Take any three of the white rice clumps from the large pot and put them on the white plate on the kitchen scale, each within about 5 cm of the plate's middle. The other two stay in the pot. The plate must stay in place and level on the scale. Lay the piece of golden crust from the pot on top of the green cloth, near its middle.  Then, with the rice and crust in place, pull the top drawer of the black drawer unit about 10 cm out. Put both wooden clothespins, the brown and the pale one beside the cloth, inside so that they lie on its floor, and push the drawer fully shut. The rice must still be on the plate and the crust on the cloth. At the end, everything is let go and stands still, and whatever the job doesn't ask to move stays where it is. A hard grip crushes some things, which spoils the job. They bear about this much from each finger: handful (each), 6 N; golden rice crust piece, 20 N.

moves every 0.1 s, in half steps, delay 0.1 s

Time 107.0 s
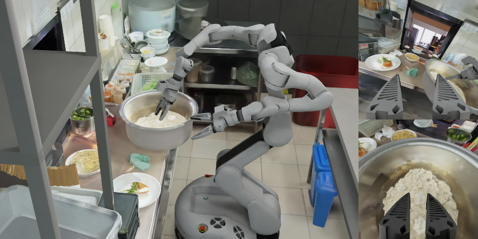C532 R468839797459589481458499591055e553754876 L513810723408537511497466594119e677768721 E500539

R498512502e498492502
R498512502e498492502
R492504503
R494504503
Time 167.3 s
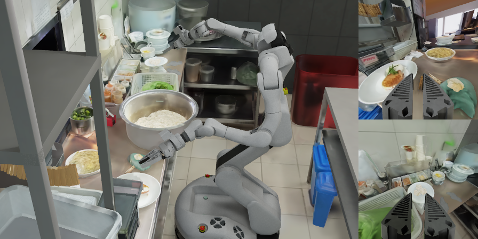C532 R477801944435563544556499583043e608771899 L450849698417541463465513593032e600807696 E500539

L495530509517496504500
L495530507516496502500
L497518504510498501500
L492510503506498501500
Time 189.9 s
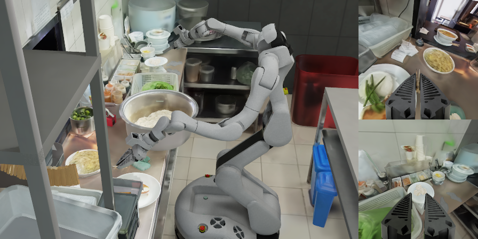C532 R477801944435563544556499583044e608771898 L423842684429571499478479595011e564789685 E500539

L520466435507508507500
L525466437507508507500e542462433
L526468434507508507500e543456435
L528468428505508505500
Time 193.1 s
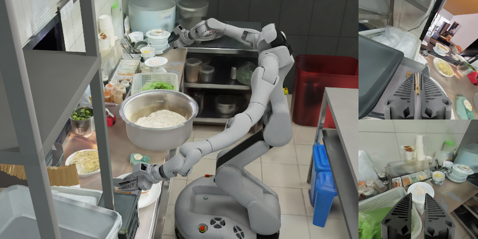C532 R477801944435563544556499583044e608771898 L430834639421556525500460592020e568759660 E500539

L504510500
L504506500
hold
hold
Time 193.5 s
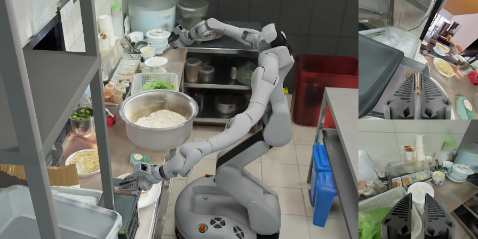C532 R477801944435563544556499583044e608771898 L431834639421556525500460592020e568760660 E500539

hold
hold
L500490500
L502480500
L506460497500500500480
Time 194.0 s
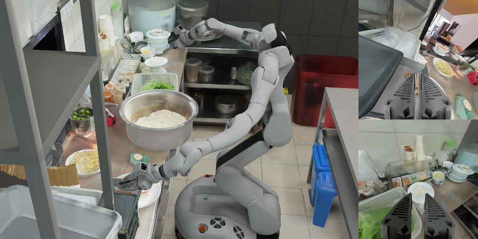C532 R477801944435563544556499583044e608771898 L431832640421556525501460592020e570760660 E500539

L508444497498500500480
L509444507496498498500
L510454519
L513484539494496499500
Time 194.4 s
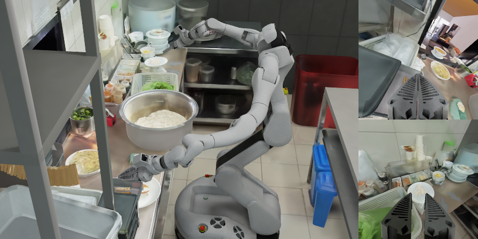C532 R477801944435563544556499583044e608771898 L431821640420555523500461592000e575760658 E500539

L510502551492494499500
L514532569492494497500
L510532569492494499500
L509538561488490499500
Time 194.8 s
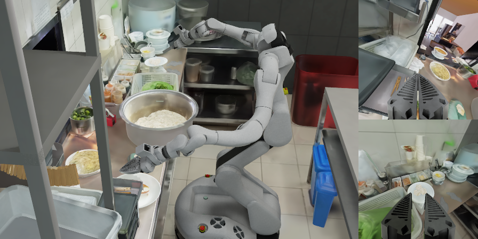C532 R477801944435563544556499583044e608771898 L432820649419556515495467594000e582770659 E500539

L506538548484486502500
L504540534480484502500
L502542514476480503500
L499544510474478505500
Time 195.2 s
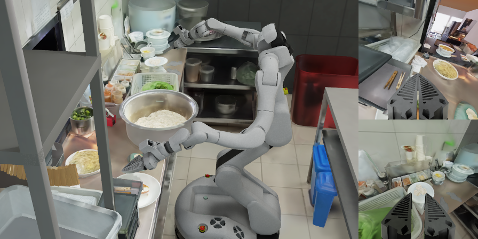C532 R477801944435563544556499583044e608771898 L433827655417556497484480597000e587783666 E500539

L499542508476478505500
L500538500480482504500
L497532490484486504500
L495524474492492503500
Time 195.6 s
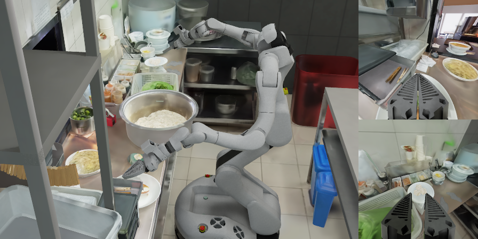C532 R477801944435563544556499583044e608771899 L433835655418552476470496595000e588792674 E500539

L494520464496496500500
L493510455
L488502451
L487496445
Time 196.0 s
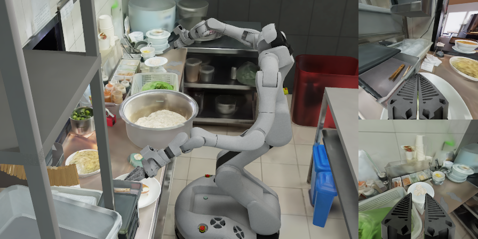C532 R477801944435563544556499583044e608771899 L433839648419551473468499595000e587791674 E500539

L487490439
L487490439
L487490443
L491490461
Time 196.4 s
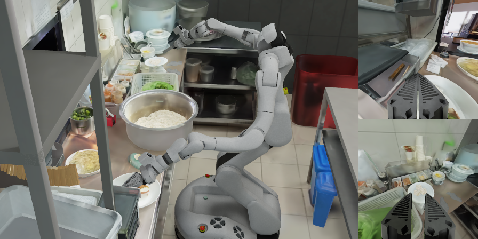C532 R477801944435563544556499583044e608771899 L431840637419552473468499595000e585788670 E500539

L492488469
L490490469
L490490469
L493490479
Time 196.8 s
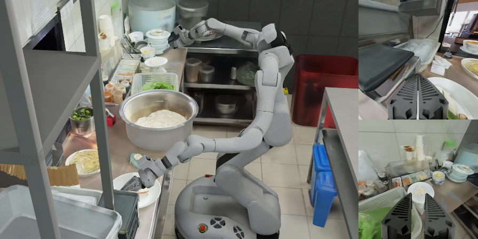C532 R477801944435563544556499583044e608771899 L430840631419551473467499595000e584785669 E500539

L494490485
L494490485
L494490485
L492492487
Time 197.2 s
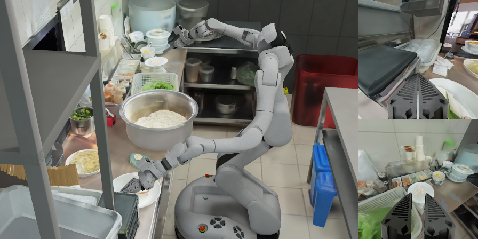C532 R477801944435563544556499583044e608771899 L430840628419551473467499595000e583784668 E500539

L492492487
L492492487
L493492491
L495492495
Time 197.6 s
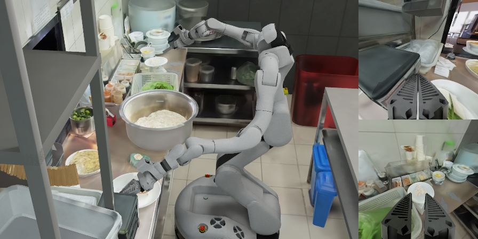C532 R477801944435563544556499583044e608771898 L430840626419551472467499594000e582783668 E500539

L496492497
L496494497
L496494498
L496494498
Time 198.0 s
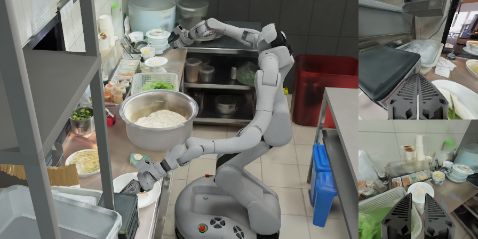C532 R477801944435563544556499583044e608771898 L430839625419551472467499594000e582783667 E500539

L496494498
L496494498
L496496500
L496498500
hold
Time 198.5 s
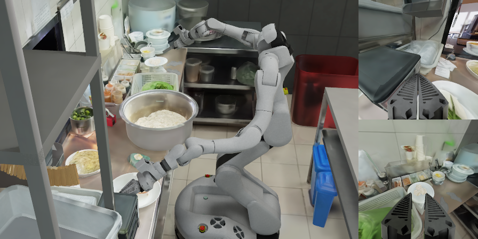C532 R477801944435563544556499583044e608771898 L429839625418551472467499594000e582783667 E500539

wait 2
L500500498
L499500494
L499500494
L500500496
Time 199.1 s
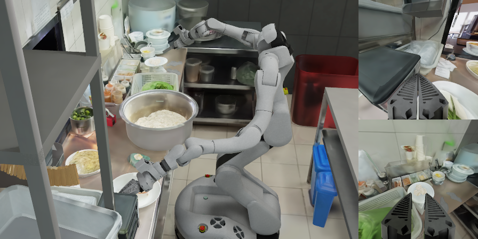C532 R477801944435563544556499583044e608771898 L429839625418551473468499595000e582782667 E500539

hold
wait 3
L502498502
L505498507
L511496521
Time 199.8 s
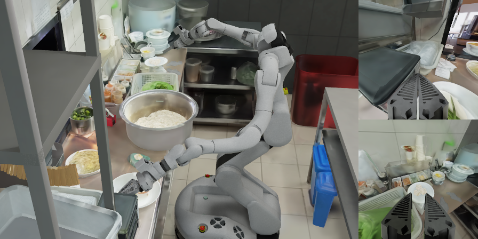C532 R477801944435563544556499583044e608771898 L428837625418550472467499595000e582783667 E500539

L518500532
L525500543504500500514
L532498551504500500506
L542500549502500498507
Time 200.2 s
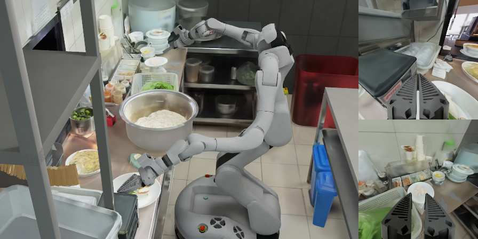C532 R477801944435563544556499583044e608771898 L431834630418549472467499594004e586785668 E500539

L548500545
L557500536502500498516
L564500531502502498514
L571502524502502496522
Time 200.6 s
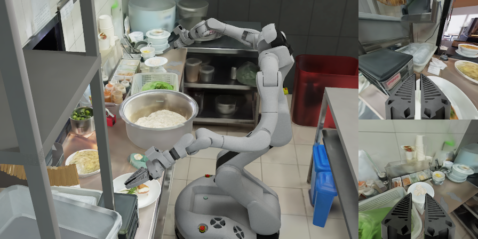C532 R477801944435563544556499583044e608771899 L441830638417549472467499594019e596789669 E500539

L571504520502500496516
L546508515502500496509
L540510513502500498527
L539502509502500498526
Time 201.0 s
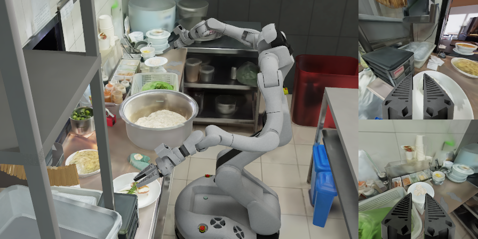C532 R477801944435563544556499583044e608771899 L451829641418549472467499594046e606791670 E500539

L542504511502500498513
L531504508
L525508509
L523506507
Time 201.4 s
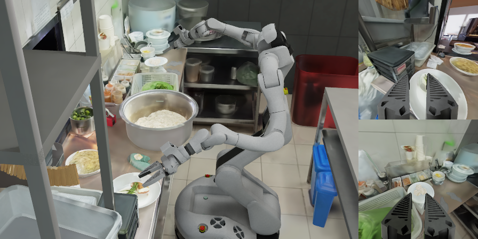C532 R477801944435563544556499583044e608771899 L456828642418550472467499594058e611791671 E500539

L521506506
L519506504
L519506504
L515506504
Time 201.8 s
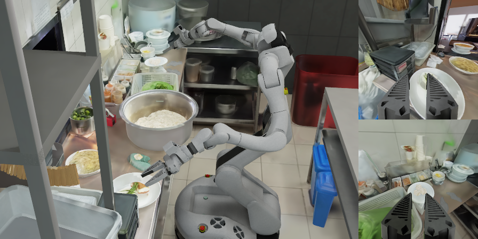C532 R477801944435563544556499583044e608771899 L459828643418550472467499594058e613792671 E500539

L515506504
L515504504
L515506504
L510506503
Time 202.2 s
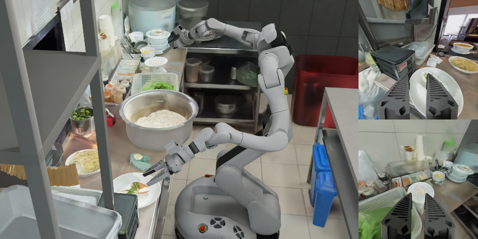C532 R477801944435563544556499583044e608771899 L461827643418550472467499594058e615792671 E500539

L506506501
L506506501
L504506502
L504506502
L504506502
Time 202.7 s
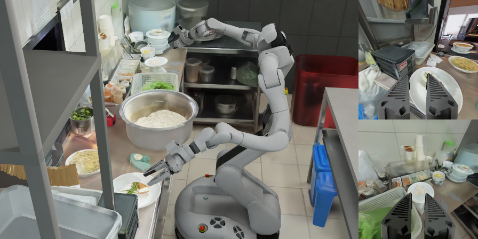C532 R477801944435563544556499583044e608771899 L461828643418550472467499594058e616792672 E500539

L502504500
hold
hold
hold
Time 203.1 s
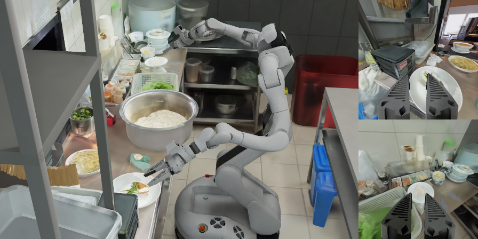C532 R477801944435563544556499583044e608771899 L462828643418550472467498594058e616792672 E500539

hold
hold
hold
hold
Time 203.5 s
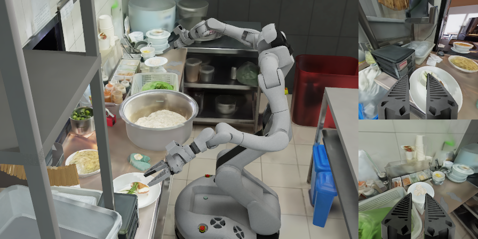C532 R477801944435563544556499583044e608771899 L462828643418550472467498594058e616792672 E500539

hold
hold
hold
hold
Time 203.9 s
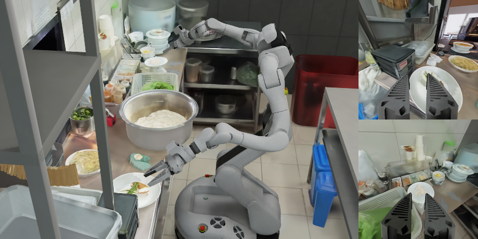C532 R477801944435563544556499583044e608771899 L462828643418550472467498594058e616792672 E500539

hold
hold
hold
hold
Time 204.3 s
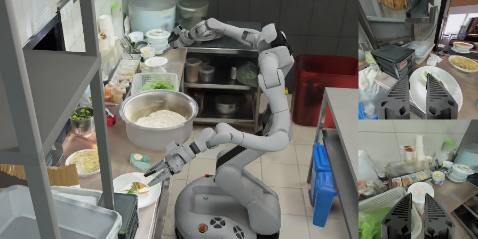C532 R477801944435563544556499583044e608771899 L462828643418550472467498594058e616792672 E500539

done
